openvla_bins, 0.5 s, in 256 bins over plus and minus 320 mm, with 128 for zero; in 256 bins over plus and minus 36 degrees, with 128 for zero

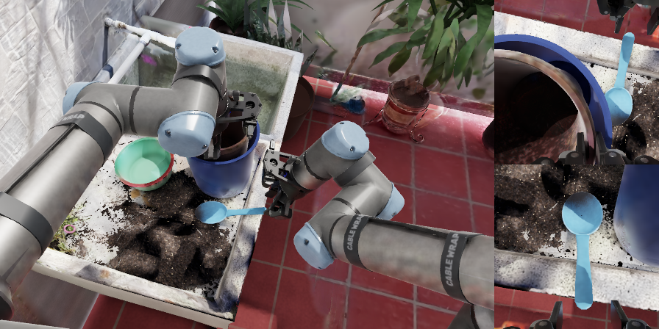R 55 97 887, -42 46 78, 10 -83 55, 48. L -73 -33 816, 0 48 88, -1 88 -48, 13. Camera 884, 0 -57 -82

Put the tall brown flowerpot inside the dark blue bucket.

128 128 128 128 128 128 140 128 129 129 128 128 128 80
